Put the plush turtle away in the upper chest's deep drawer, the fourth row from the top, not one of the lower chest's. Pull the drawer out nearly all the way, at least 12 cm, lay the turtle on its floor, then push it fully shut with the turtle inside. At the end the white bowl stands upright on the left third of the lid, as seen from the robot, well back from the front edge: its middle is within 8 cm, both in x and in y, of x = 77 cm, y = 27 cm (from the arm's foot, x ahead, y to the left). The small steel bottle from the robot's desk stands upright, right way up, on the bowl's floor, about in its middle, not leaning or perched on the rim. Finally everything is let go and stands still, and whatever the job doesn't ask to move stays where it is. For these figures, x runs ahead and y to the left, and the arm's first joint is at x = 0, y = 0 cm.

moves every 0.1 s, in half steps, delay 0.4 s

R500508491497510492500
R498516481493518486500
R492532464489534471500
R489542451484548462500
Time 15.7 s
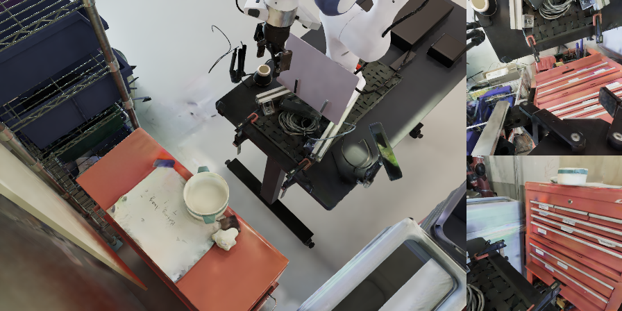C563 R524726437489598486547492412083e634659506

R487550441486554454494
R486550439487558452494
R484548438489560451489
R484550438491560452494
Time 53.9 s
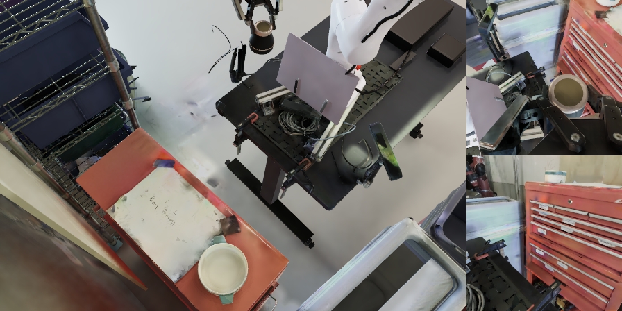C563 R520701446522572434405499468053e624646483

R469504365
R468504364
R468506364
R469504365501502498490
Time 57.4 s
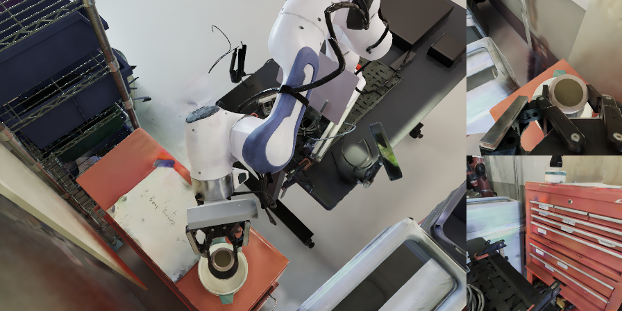C563 R495723295513572432402501482053e556659435

R500532500
R499524497
R497518497
R498506499499500502520
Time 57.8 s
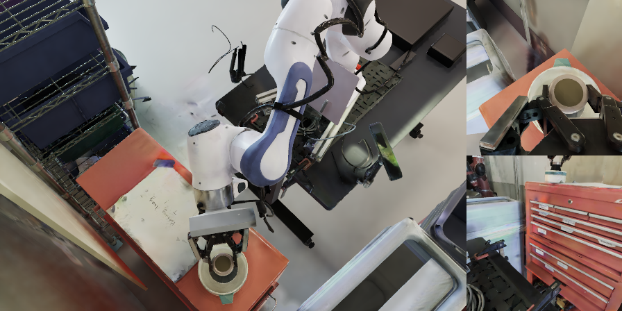C563 R494735295513572432402501482053e553661433

R498500499497500501520
R498490508498500499520
R498484519501498498513
R494468537502498501505
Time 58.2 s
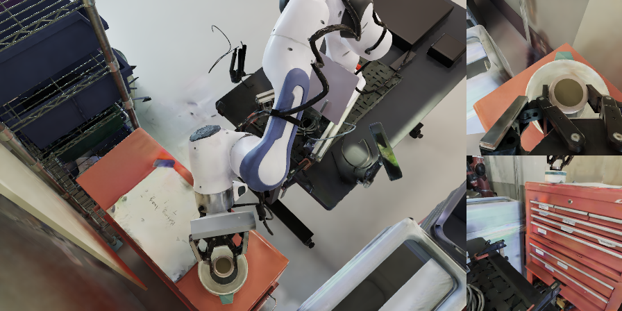C563 R494740295512572432402500482053e553662432

R494458546
R495456550
R495458548
R495472535
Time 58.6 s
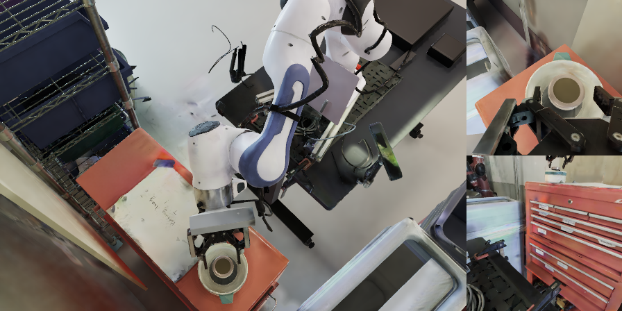C563 R494738296512572431402500483073e553661433

R498482523
R500496509
R498502504
R499504502
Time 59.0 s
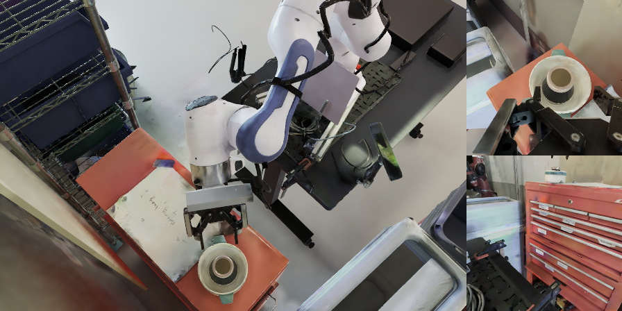C563 R492727306512572432402499483073e557654440

R500504500
hold
hold
hold
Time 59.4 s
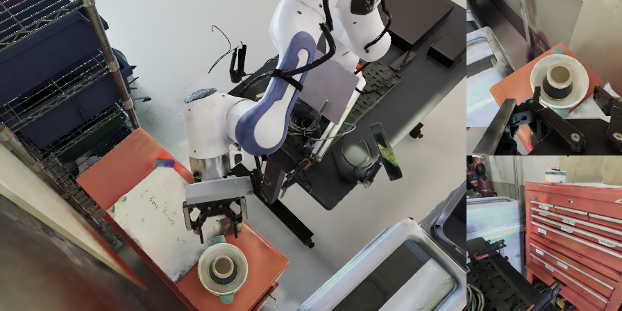C563 R492725308512572432402500482073e559653442

hold
hold
hold
hold
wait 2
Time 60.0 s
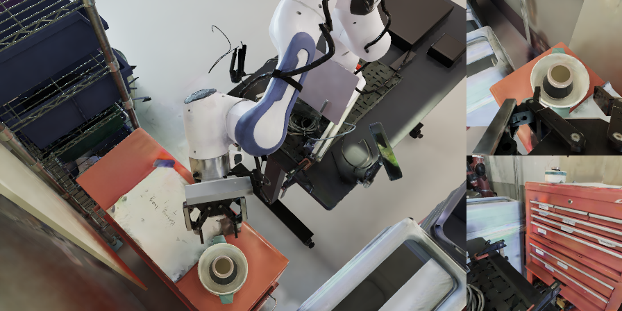C563 R492725308512572432402500482073e558653442

hold
hold
hold
hold
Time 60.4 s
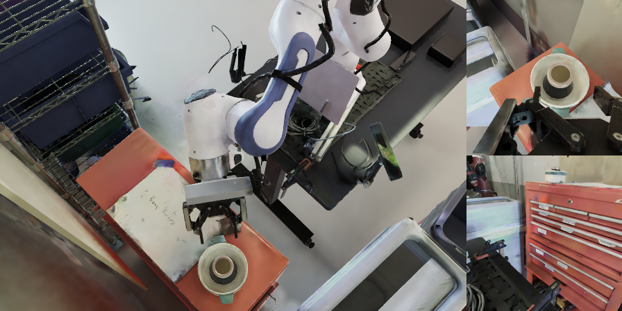C563 R492725308512572432402500482073e558653442

hold
hold
hold
hold
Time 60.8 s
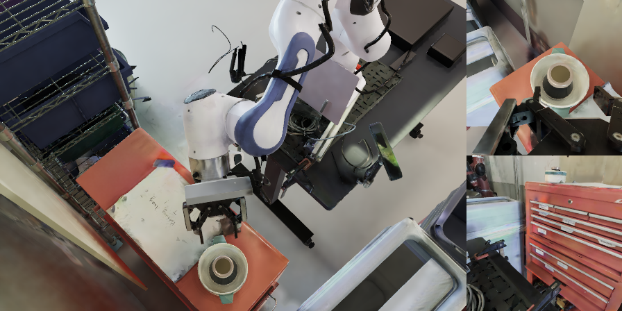C563 R492725308512572432402500482073e558653442

done
